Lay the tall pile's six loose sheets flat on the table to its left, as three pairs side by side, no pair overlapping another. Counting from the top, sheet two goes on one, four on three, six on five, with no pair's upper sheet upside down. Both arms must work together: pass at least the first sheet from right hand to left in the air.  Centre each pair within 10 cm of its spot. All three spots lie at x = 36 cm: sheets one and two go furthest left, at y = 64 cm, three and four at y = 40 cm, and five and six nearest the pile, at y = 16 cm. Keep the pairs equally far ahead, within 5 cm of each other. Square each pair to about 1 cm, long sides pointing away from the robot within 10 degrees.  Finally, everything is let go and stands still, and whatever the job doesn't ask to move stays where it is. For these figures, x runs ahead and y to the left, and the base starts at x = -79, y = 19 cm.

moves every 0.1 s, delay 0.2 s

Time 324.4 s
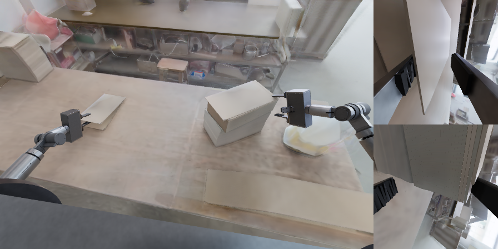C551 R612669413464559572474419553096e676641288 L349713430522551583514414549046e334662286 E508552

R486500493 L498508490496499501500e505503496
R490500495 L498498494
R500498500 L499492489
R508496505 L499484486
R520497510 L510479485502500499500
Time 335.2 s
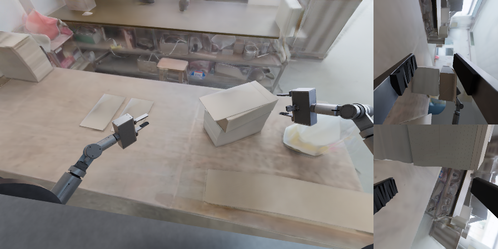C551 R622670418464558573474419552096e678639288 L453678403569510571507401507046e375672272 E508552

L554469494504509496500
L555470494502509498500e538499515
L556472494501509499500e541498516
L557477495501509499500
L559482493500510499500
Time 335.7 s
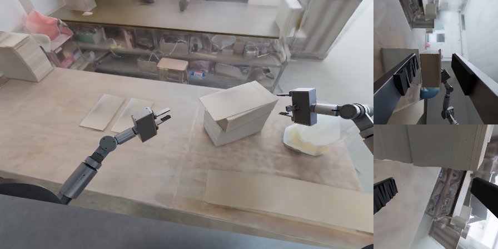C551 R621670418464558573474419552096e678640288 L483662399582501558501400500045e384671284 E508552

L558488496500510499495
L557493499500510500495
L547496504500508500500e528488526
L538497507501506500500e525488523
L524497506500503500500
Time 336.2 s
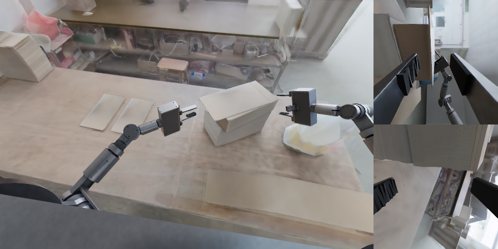C551 R622670418464558573474419552096e678640288 L514658397591501542501400500041e398668297 E508552

L513498505500502500500
L506499502
L501498501
hold
hold
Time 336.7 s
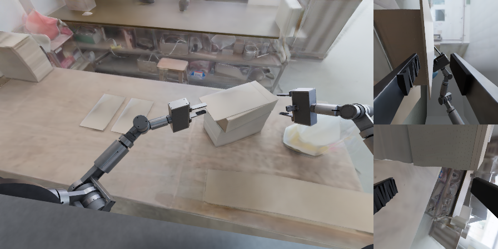C551 R622670418464558573474419552096e678640288 L521657399592500538500400500040e405664305 E508552

hold
L504502502
L509504504
L514504506500501499491
L517505508500501499491
L512502506500500500485
L508499503500500500487
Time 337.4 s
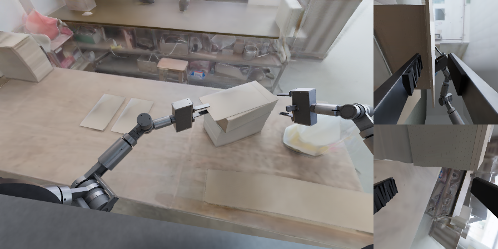C551 R622670418464558573474419552096e678640288 L527660402593500537500400500032e407663307 E508552

L504499502500500500476
L501498501500500500479
hold
hold
hold
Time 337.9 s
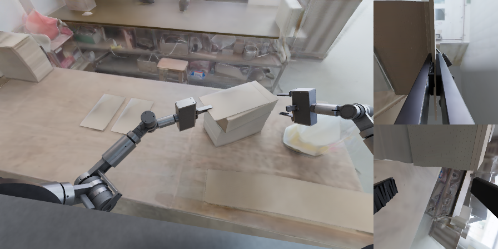C551 R622670418464558573474419552096e678640288 L529660403593500537500400500002e410661309 E508552

L498497499
L496494498
L490490498
L484486498500498500498
L471488500500495500500
L460491502500493500500
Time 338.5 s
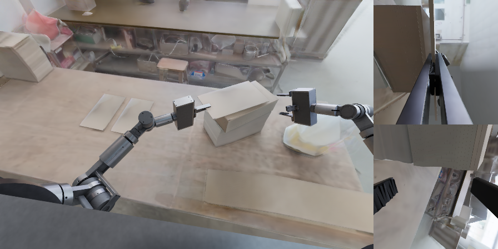C551 R622670418464558573474419552096e678640288 L524655402592500539500400500000e407663305 E508552

L448496507500490500500
L440499510500487500500
L438501511500487501500
L439501510500487500500
L438501511500486500500
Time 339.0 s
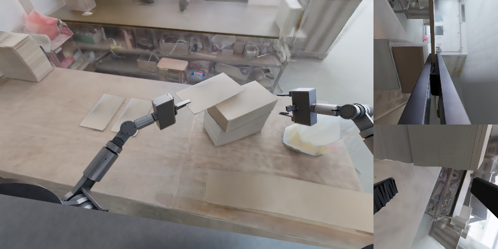C551 R621670418464558573474419552096e678640288 L495652407582500557500400500000e399669292 E508552

L438502511499487500500
L438502511499487500500
L438502510500487500500
L440508510499487501500
L442515510497487502500e504500484
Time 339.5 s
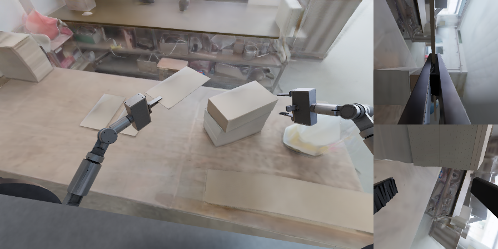C551 R622670418464558573474419552096e678640288 L460653414565500576500400500000e395671279 E508552

L447525509495489503500
L450534509493490504500
L453540508492490504500
L456544507491490504500
L458543507491491504500
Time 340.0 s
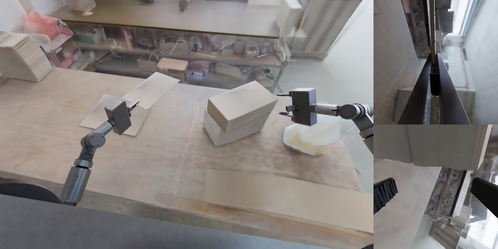C551 R622670418464558573474419552096e678640288 L431668419546512588506401511000e395672273 E508552

L461541507491492504500
L464538507492492503500
L468534506493493502500
L474528504494495502500
L478522504495495502500
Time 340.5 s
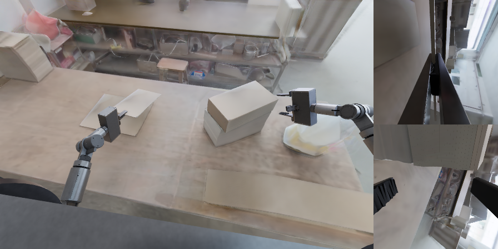C551 R622670418464558573474419552096e678640288 L410691423531530590509405529000e398671273 E508552

L485514503496496501500
L492508502
L496504501e495500501
hold
hold
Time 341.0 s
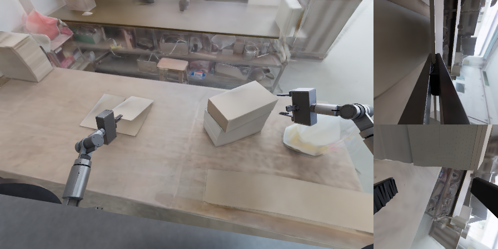C551 R622670418464558573474419552096e678640288 L403699424525535590509406534000e399671276 E508552

hold
L502504501500498501500
R499499500 L503508501500497501500
R494499498 L503508499498499501519
R490499496 L500508497497500501519
R486500493 L498513494495500501522
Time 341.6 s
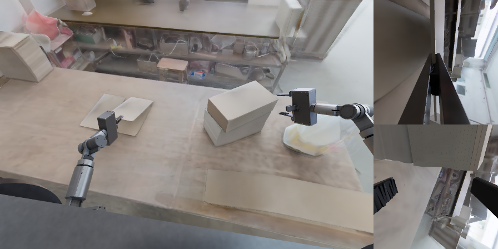C551 R620670417464558573474419552096e678640288 L403702424523537590510407536013e402671276 E508552

R483500491 L498520490492500502517
R483500491 L497522488490500502515
R483499491 L497523486490500502511e500499499
R482499491 L496521486491500503505e498500498
R482499491 L496520486491500503500
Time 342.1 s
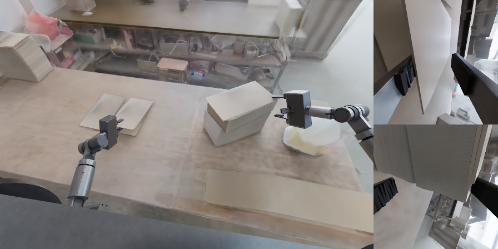C551 R612670413464558573474419552096e676641287 L402713419521551583513414549046e404670276 E508552

R486499493 L497509490496499501500
R490500495 L499499494
R500498500 L499492490e491501489
R508496505 L499485486e489501485
R520497510 L509477485501504499500
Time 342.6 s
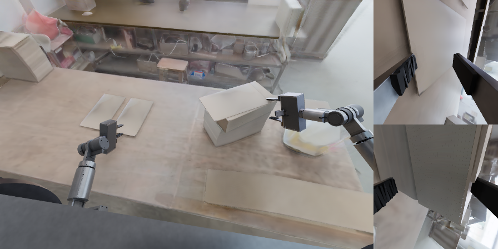C551 R606670410463558572474419552096e675642287 L400716413519558579515418556049e404670273 E508552

R529498514 L520470486503506498500
R529500514 L533470489506508498500
R526502513 L547471491507511497500
R516503508 L552473491508512496500
R508503504 L555473491509513496500e483501491
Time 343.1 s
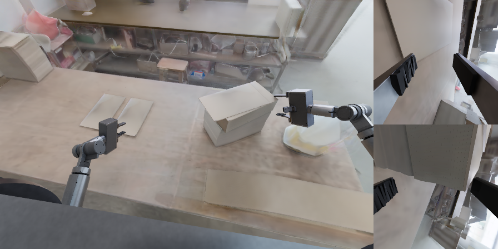C551 R619670417463558573474419552096e678640288 L415701406532550580519414547049e400670265 E508552

R503501501 L555474491508513496500e480502496
L554474491507513496500
L555473492507514495495
L555473492508514494495
L554473492508513494500
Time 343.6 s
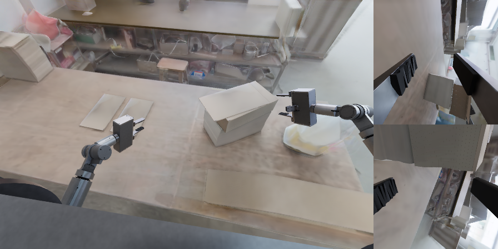C551 R621671418464558573474419552096e678640288 L446686401557534575520406527046e393671264 E508552

L554474492507513494500
L554473492506513494500
L555472492506513494500
L555472493506514493500
L554473493506514492500
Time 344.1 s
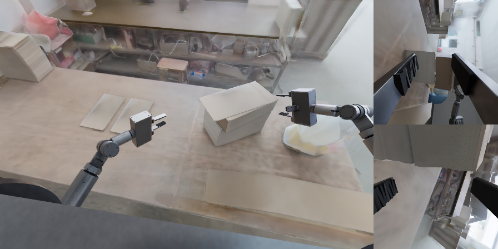C551 R621671418464558573474419552096e678640288 L477671396578516561512401510045e389672275 E508552

L552476496505512493495e508496534
L550479499504510495495e517494533
L547484505503508496500
L544491510501506498500
L537495513500504499500
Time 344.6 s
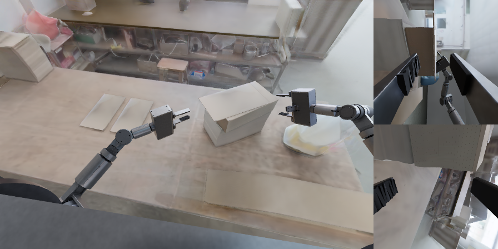C551 R621671417464558573474419552096e678640288 L506659394590501543501400501040e393669293 E508552

L532496513501503499500
L522497509
L513498505
L506499502
L502499501
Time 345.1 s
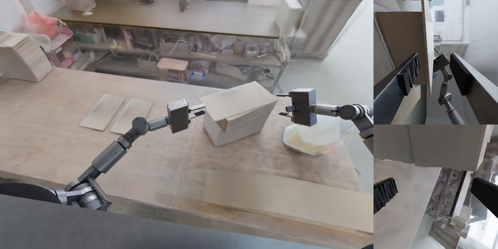C551 R621671417464558573474419552096e678640288 L521658399592500539500400500040e401665305 E508552

hold
hold
hold
L504501502500501500500
L508503504
L512503506500501501491
